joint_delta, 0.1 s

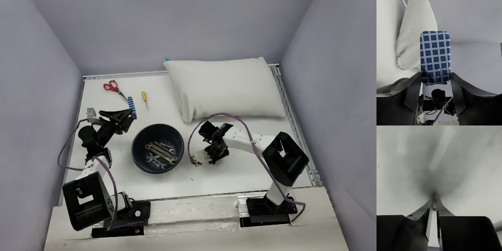R joints 43 102 63 -49 -6 -75, 228 -111 17, -6 8 -99, 88 47 -2, 8. L joints 20 75 26 46 46 -85, 357 279 205, 89 -44 -5, 3 -4 100, 51. Camera -111 41 969, 47 -1 -88, -3 -100 -1

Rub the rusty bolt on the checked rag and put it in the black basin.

R492449546436491567493 L495495497498498499460
